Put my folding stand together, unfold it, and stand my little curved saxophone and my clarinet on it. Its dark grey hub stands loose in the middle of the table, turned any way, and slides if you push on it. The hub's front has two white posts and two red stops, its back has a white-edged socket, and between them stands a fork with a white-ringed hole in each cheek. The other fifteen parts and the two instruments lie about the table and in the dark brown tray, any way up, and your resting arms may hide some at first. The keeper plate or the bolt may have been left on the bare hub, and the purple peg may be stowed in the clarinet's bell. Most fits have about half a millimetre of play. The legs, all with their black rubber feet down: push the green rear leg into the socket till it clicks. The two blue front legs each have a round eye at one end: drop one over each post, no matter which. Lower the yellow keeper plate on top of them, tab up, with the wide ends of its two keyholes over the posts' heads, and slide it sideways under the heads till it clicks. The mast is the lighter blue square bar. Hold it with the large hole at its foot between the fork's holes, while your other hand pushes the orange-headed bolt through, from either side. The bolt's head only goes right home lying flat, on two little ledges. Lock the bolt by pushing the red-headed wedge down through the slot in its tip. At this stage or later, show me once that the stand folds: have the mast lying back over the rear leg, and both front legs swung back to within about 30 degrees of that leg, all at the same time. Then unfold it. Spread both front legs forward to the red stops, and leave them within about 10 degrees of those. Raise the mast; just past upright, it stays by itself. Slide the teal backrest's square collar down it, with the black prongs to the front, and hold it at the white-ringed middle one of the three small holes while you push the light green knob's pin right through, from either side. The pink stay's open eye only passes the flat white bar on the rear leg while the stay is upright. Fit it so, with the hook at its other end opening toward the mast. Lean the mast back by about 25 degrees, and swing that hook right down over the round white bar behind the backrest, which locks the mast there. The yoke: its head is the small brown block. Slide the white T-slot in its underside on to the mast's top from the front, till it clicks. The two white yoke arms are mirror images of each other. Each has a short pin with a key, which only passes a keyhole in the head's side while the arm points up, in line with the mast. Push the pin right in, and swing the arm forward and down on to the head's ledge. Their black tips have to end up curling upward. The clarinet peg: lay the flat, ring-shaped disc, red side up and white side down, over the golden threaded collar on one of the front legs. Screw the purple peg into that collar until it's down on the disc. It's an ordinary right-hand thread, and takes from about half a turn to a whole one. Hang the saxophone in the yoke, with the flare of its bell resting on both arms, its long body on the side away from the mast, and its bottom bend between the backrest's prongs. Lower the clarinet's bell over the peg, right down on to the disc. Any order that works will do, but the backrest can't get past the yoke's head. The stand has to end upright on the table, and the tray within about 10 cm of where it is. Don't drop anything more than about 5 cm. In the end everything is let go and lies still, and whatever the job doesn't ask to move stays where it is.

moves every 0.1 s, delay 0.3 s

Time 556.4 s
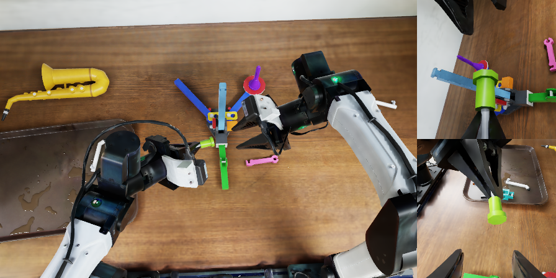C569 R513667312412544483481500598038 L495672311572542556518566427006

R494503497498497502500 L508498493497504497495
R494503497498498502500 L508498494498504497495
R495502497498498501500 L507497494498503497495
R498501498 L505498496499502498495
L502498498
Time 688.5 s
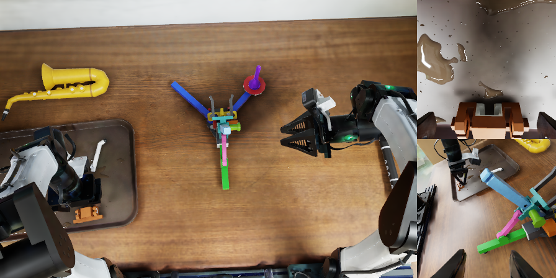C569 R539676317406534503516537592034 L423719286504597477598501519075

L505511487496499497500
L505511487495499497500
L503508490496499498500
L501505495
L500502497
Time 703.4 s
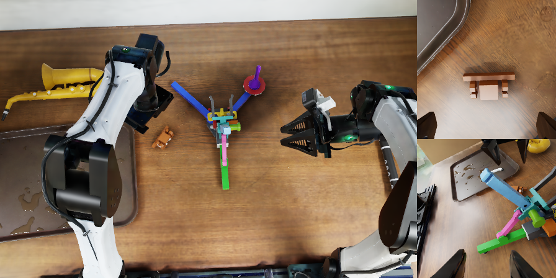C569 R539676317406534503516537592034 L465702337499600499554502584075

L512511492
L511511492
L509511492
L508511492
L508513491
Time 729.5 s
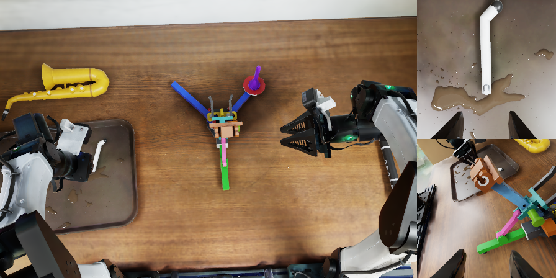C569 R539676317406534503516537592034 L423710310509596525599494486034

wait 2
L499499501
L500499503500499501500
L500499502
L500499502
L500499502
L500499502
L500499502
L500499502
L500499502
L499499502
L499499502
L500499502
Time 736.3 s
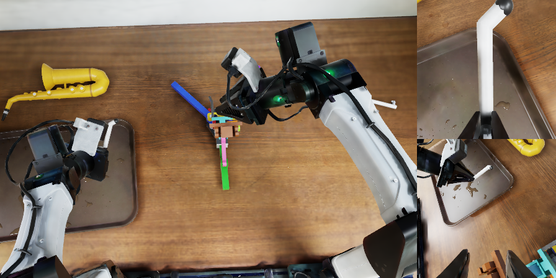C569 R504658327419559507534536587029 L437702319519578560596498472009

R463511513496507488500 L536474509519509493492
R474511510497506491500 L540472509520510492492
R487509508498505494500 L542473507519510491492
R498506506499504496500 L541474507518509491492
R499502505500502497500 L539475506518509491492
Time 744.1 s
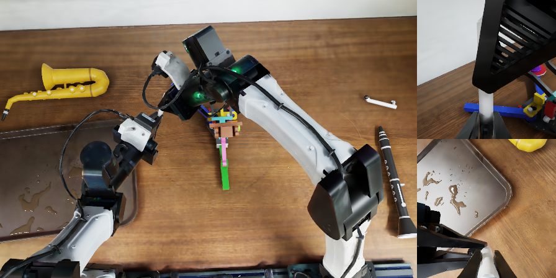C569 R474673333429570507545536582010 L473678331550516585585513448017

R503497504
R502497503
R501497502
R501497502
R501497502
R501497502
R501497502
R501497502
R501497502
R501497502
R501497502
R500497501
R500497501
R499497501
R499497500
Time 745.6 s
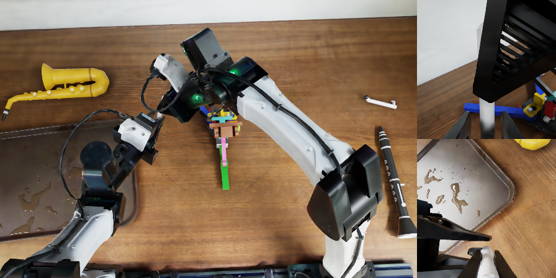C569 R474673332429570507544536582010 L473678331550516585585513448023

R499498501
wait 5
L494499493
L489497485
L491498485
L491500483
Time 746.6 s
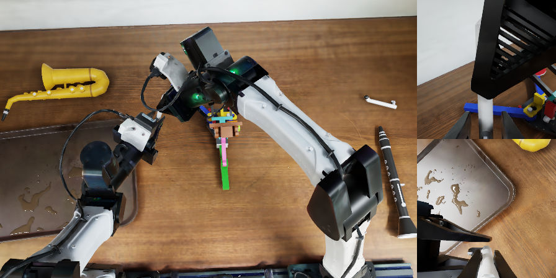C569 R473672332429570507544536582010 L473678331550516585585513448023

L492504482
L492504480
L494502484
L495504486
L495505487
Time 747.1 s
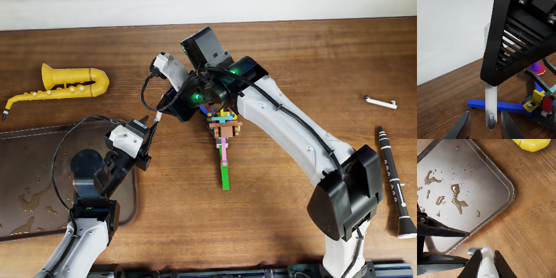C569 R473672332429570507544536582010 L469675327549515586585513449023

L495505487
L495505487
L496505487
L497506489
L498506492
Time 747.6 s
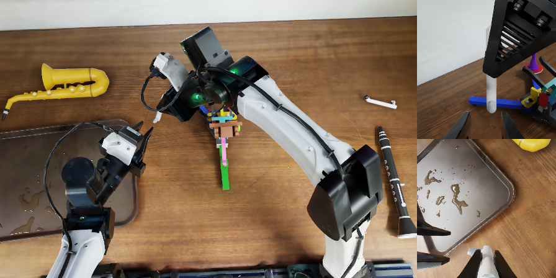C569 R473672332429570507544536582010 L467674323549514586585512449023

L499507494
L499508494
L499508494
L499508495
L500506496
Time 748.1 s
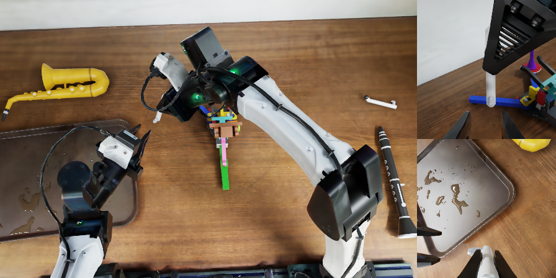C569 R473672332429570507544536582010 L466673321550514586585513449023

L500503498
hold
hold
hold
R509489494500501500492 L500501498501504501500
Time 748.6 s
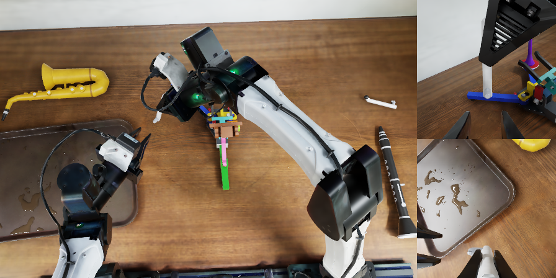C569 R473672332429570507544536582010 L466675320550515585584513448023

R518478489501502499491 L501502496503509502500
R523470486502503499491 L504502495504512502500
R530462485506507500492 L510504495504515502511
R536464485508511499492 L514506495505517503511
R539473485507514497491 L515507496505517503505
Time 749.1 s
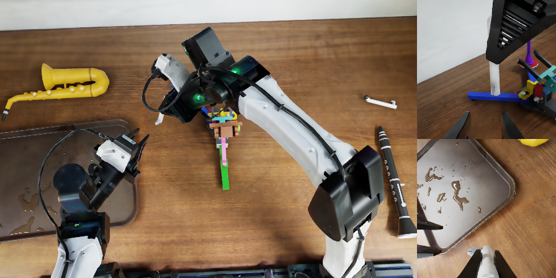C569 R475671331430571506545537581010 L465675319553514584583514445023

R542482488507516496491 L518507498505518503500
R545489489507518495492 L521507500506519503500
R545493491506518495492 L522505502506518503500
R547495492507519495491 L525503506507519503500
R549497493507519495492 L528500510510519504500
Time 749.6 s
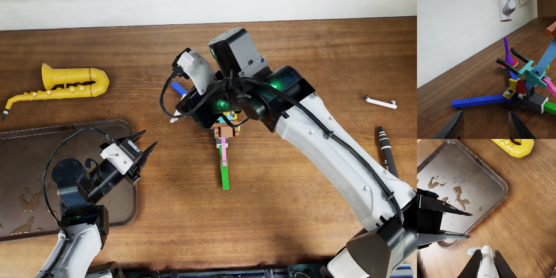C569 R487656325431569521554530579010 L469679318567512573570520432034

R548501493506519495492 L527500511510518503500
R549503494507519495492 L529502511509518503500
R550506494507520495492 L531504512509519503500
R547508494506519495491 L530503512509518503500
R547510495507520495491 L532504513510518503500
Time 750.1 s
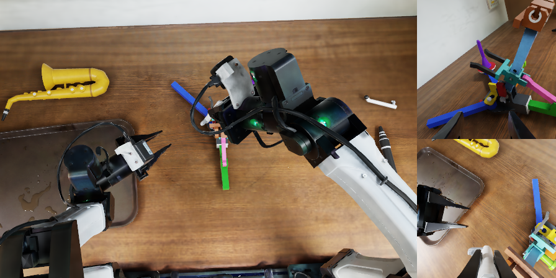C569 R503651320438568540569522569010 L477684320581511558554526420034

R549514496508521494491 L536505514510520503500
R543515497506519494491 L531504512509517503500
R542517497507520494492 L534504511510518503500
R543520497508522495491 L539505511511520503500
R535519497505518495491 L532504509509516502500
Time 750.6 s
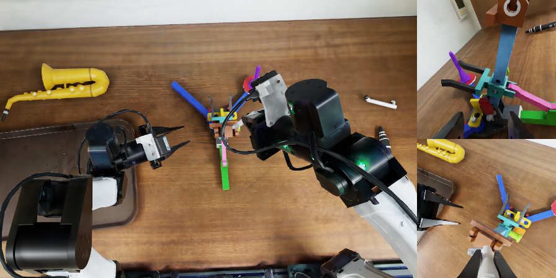C569 R519651316450564558582514555010 L489689324592511539533533411034

R532519499505520495492 L530502507510515502500
R529522502507523495491 L532502506509515502500
R525529501508526494492 L534501507508512501500
R520529501508527494492 L532500506507507500500
R508528504507526494491 L528500506504504499500
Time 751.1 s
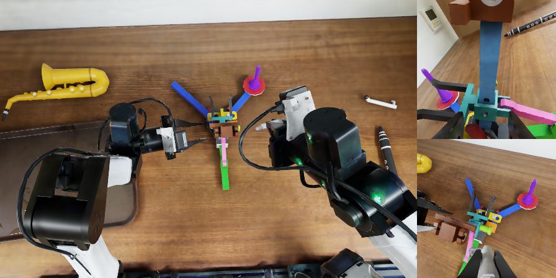C569 R531655316466559573592507538010 L500692327597513520514539409034

R501526506506524495492 L525500508
R498525507505520495491 L522501509
R500521504504516495492 L516500509
R501515502503512496491 L511500509
R500512501502508496491 L508499509
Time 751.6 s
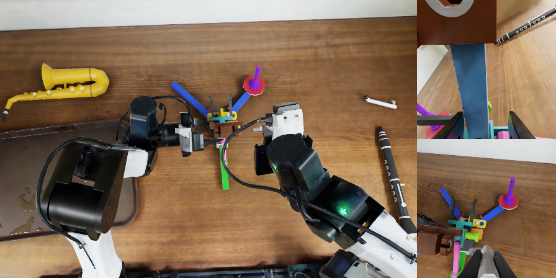C569 R529662317485552584599502517010 L510693327599512512505546411034

R499510501502506497492 L508499508
R500506500502505497491 L508499508
R499504499502504498492 L508499508
R498503499502504498492 L506499506
R497501499502503498491 L503500503
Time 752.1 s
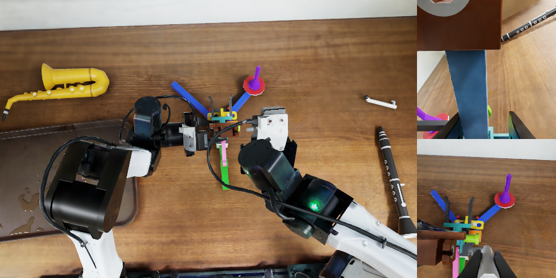C569 R525667318493551586600499508010 L511693328599512512505545411034

R496499499502503498492 L501500502
R498497500502503498491
R501496500503503498492
R504498500502503498492
R504498500502503498492
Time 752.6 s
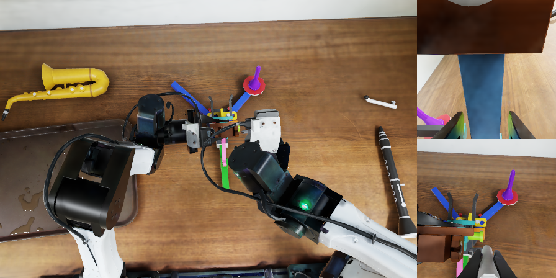C569 R523668317494552585600499508010 L513693329598512513506545411034

R504498500502503498492
R504498500502503498491
R503499500502502498492
R502499500
hold
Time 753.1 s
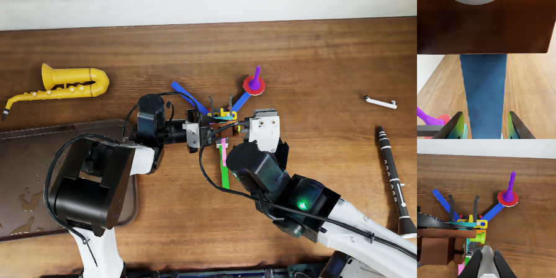C569 R523668317495551586600499507010 L513693330598512513506545411034

hold
hold
hold
hold
L500500499501500500473
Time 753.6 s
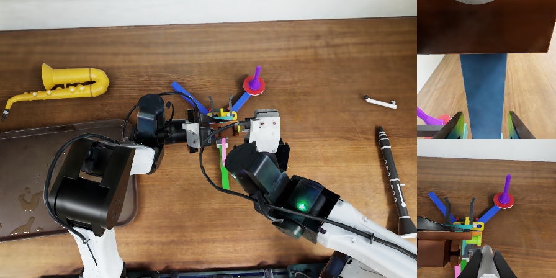C569 R523667317497549587600497505010 L513693330598512513506545411034

L500500499501500500473
L500500499500500500489
L500500500500500500491
L500500500500500500491
L500500500500500500491
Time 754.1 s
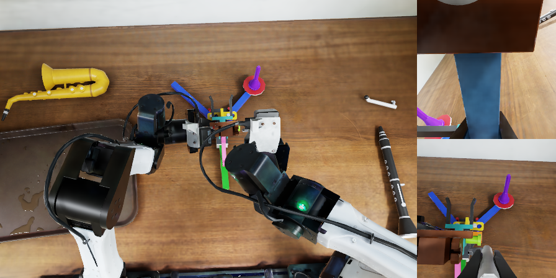C569 R523667317497549587600497505010 L513693329598512513506545411017

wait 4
R498502500
R497502500
R496502501499499499492
R495501501
R496499501
R497497501
R498495501
R499495501
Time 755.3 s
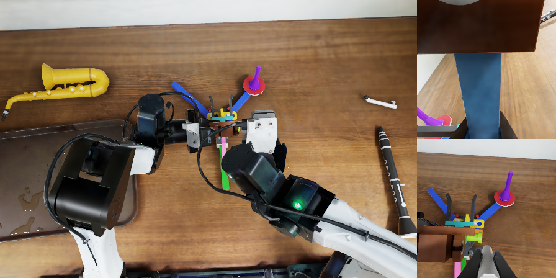C569 R522669317497551586600495506010 L513693329598512513506545411017

R499495501
R499495501
R499495501
R499495501
R499497501
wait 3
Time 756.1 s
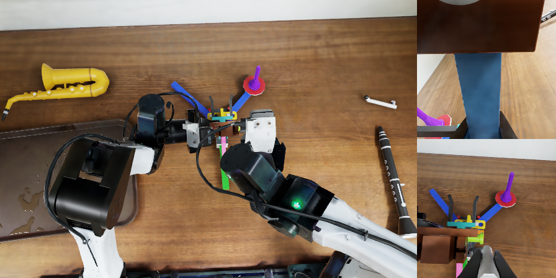C569 R522668318497550586600496506010 L513693329598512513506545411017

R499499500
R499499500
R498499500
R497501500
R496501500
R496501499
R496501499500499500492
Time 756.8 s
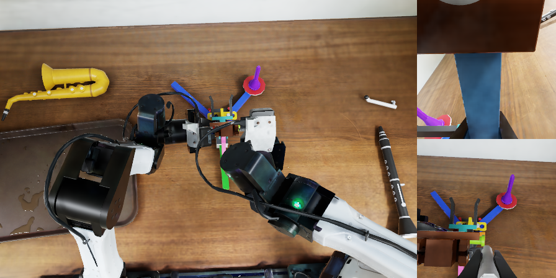C569 R521667318497550587600497506010 L513693329598512513506545411017

R496502499
R497502500
R497502500
R498502500
R498502500
R498502500
R498502500
R499502500
R500502500
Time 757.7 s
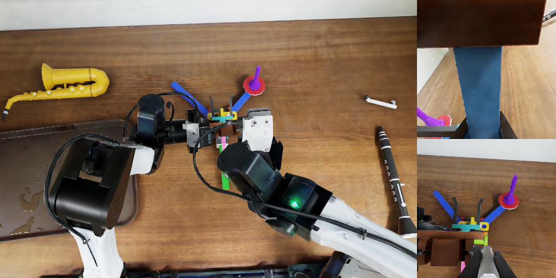C569 R520667318496550586600496507010 L513693329598512513506545411017

hold
hold
R500502500
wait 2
R500502500
hold
R498502499
R496502499499501501492
R495502499499502502492
R493501499499503504492
R495502499498502503492
R496502499498501502492
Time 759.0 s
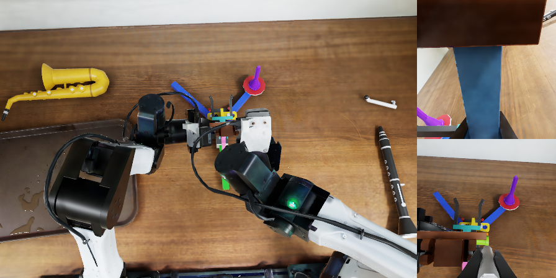C569 R519667318496549587600497506010 L513693330598512513506544411017

R498502499
R498502499
R498502499
R498502499
R498502499
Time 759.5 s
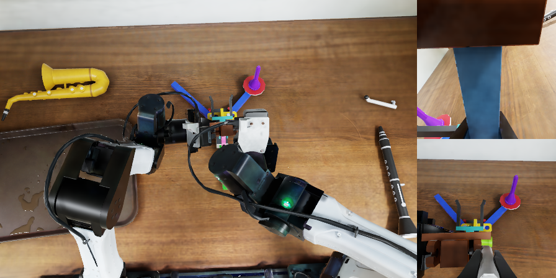C569 R518667318498549587600499503010 L513693330598512513506544410017

R498502499
hold
hold
hold
R500500501496499500492
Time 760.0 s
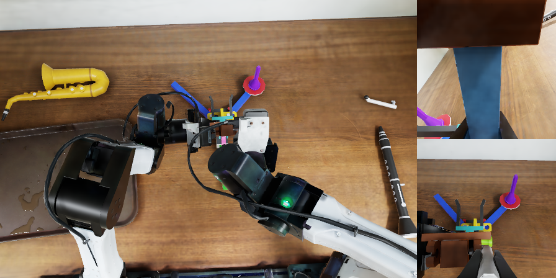C569 R518667318498549587600499503010 L513693330598512513506544410017

R500500503493499500492
R499500503491499501492
R499499503490499502492
R499499504489499502492
R499499504489499502492
R499500504489499502492
R499500504489500502492
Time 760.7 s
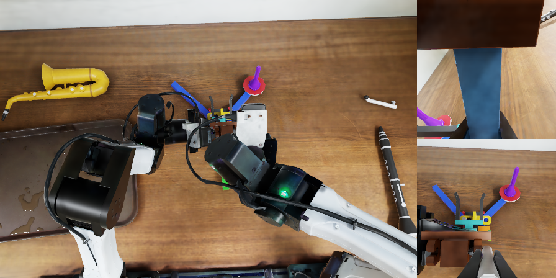C569 R518667318499558581600496504010 L513693329598512513506545411017

R499500504489500502492
R499500504489500502492
R499500504489499502492
R499500504489499502492
R499500504489499502492
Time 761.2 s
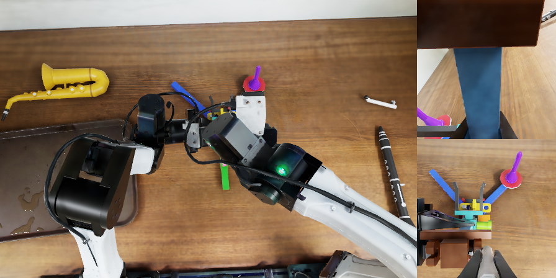C569 R518666319500570571600496504010 L513693329598512513506545411017

R499500504489499501492
R499500504489499501492
R499501504490499501492
R499500503493499501492
R499500502497499501492
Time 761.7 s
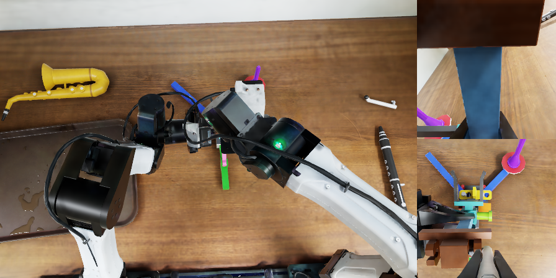C569 R518666320500581559600496505010 L513693329598512512506545411017

hold
hold
hold
R500500505500500501509
R500500508
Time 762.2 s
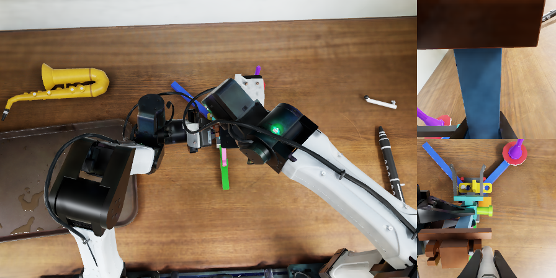C569 R518666321501585553600496504010 L513693329598512512506545411017

R500501511
R500502513
R499504514
R499505515
R500507515
R499508514502500498500
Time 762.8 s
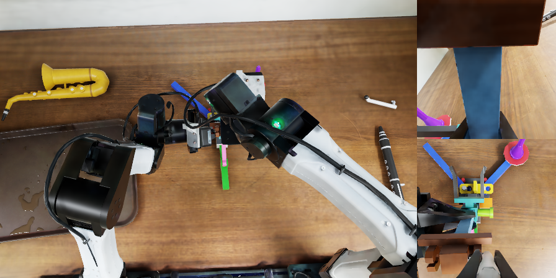C569 R518667323500586552600498504010 L513693329598512513506545411017

R500509512501500498509
R500509510
R500507507
R500506505
R500506504
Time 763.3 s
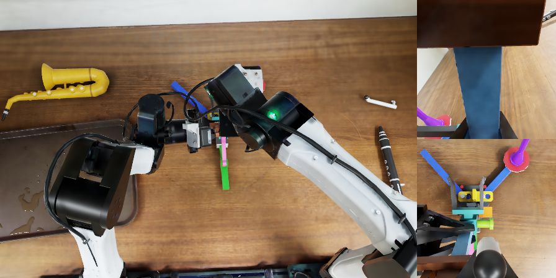C569 R517669328500585552600498504011 L513693329598512512506545411017

R500508504
R500510504
R501509503
R501508502
R500507501
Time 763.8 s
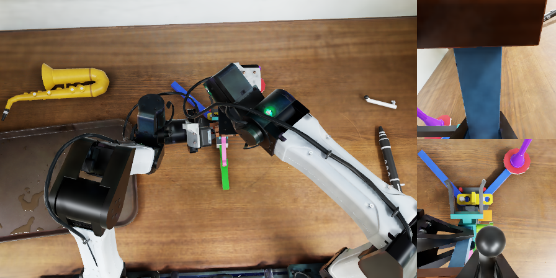C569 R517671329501585552600497504011 L513693329598512512506545411017

R500506501
R501505500
R501504500
R501503499
R502502499
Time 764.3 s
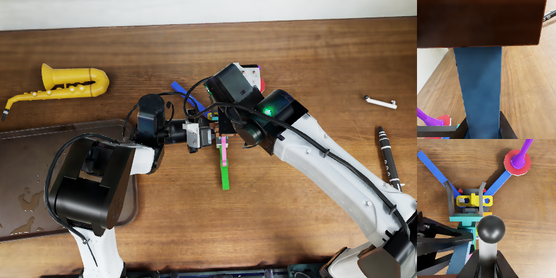C569 R517672330501585553600497504011 L513693329598512512506545411017

R502501499
R502501499
R502500499
R502500499
hold
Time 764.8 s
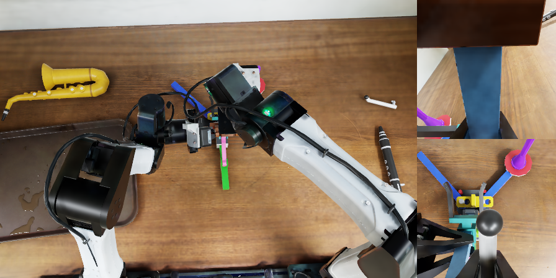C569 R517673331500585553600497504011 L513693329598512512506545411017

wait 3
R501500499500500500518 L500500500500500500520
R501500499500500500518 L500500500500500500520
R501497501502500500509 L500500500500500500514
R502495502
R502495502
R501494503
R501494502
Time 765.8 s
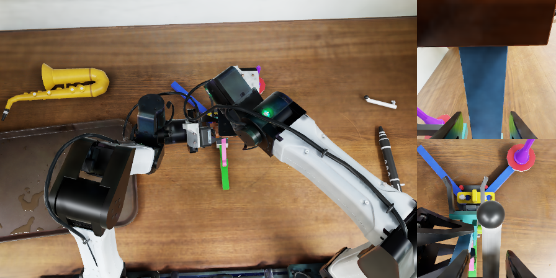C569 R517675329500586551600498505028 L513693330598512513506545411035

R502494502
R502495502
R501495501
R501496500
R501496500
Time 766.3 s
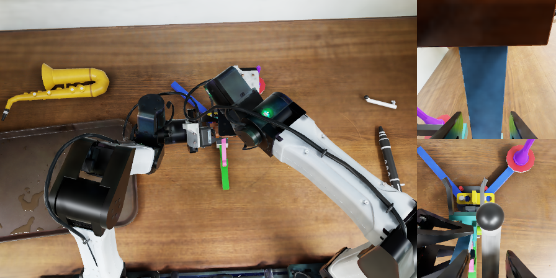C569 R517675330500586552600497504028 L513693330598512513506545411035

R501497500
hold
hold
hold
R500490493 L486499499501499500500
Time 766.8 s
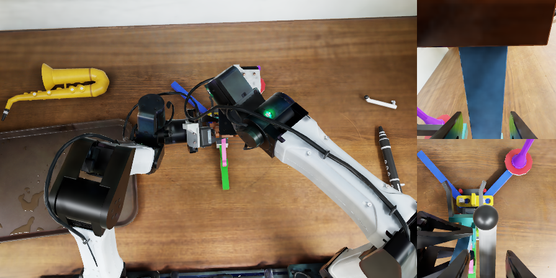C569 R517673330500585553600498504028 L513693330598512513506545411035

R500480486 L473498499
R500468481 L462496496
R496457482502501503500 L455492494
R498460487503505505500 L465487491501499496500
R502468491502510506500 L475484489499497493500
R512482498501517506506 L482483487491494490492
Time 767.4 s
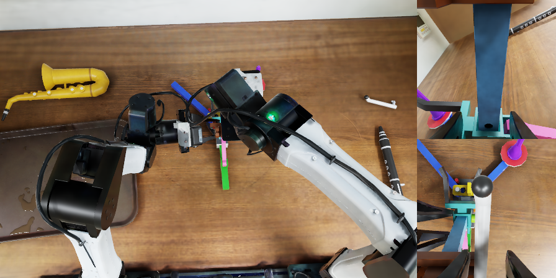C569 R519669325502586550600494506028 L506694330598514515508541409035

R518490504500522506506 L482483487481492488492
R527496508500525507500 L481480487475490486500
R533498513500528507500 L481478488471488485500
R539503515500528506500 L481475490470487484500
R541507515499527506500 L481473492471486484500
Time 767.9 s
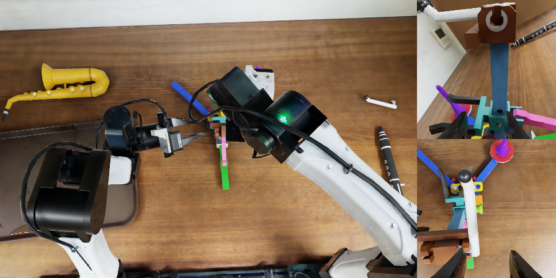C569 R522662321506587550600497493034 L497686327598503522518546413028

R531507510499520504500 L484481498476488488500
R530511509498518504500 L485480498479488488500
R532513510498518504500 L484477498482487488500
R533514511498518504500 L484478497484488489500
R533515511498517504500 L485476497485487489500
